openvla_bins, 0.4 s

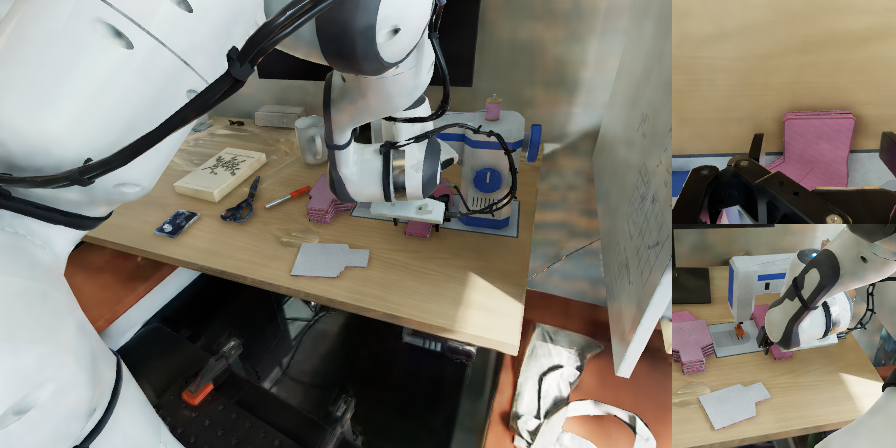R 182 4 946, 21 60 77, -92 -14 36, 88. Camera 610, -11 -79 -60

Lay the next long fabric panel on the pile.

128 128 128 128 128 128 255
